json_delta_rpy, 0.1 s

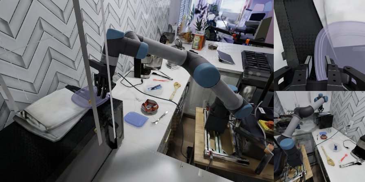R 596 636 400, 14 35 -93, 97 -26 5, 24. Camera 159 1153 875, 35 -74 -57, -90 -43 0

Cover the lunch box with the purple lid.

{"arm": {"position": {"x": 0.3, "y": 1.4, "z": -3.7}}}
